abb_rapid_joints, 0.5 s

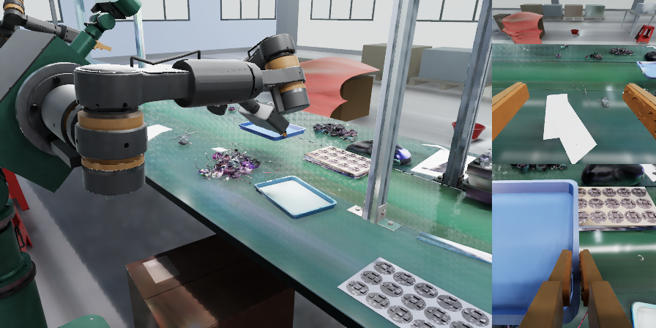R joints 41 93 153 75 37 -67 -74, 650 -86 122, 76 -4 -65, -5 -100 2, 5. L joints -128 -5 13 -143 90 -91 132, 321 495 366, 93 -1 -36, 0 -100 1, 72. Camera -172 -891 479, 59 71 -38, 77 -64 0
T_ROB_R: MoveAbsJ [41.0,92.9,152.5,74.9,37.2,-66.6,-74.0], vmax, fine, tool0;
T_ROB_R: g_MoveTo 5.4;
T_ROB_L: MoveAbsJ [-128.3,-5.1,13.5,-142.6,90.2,-90.7,131.9], vmax, fine, tool0;
T_ROB_L: g_MoveTo 72.0;

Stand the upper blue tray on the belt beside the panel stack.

T_ROB_R: MoveAbsJ [29.6,107.7,156.2,48.2,35.4,-59.3,-83.7], vmax, fine, tool0;
T_ROB_R: g_MoveTo 0.0;
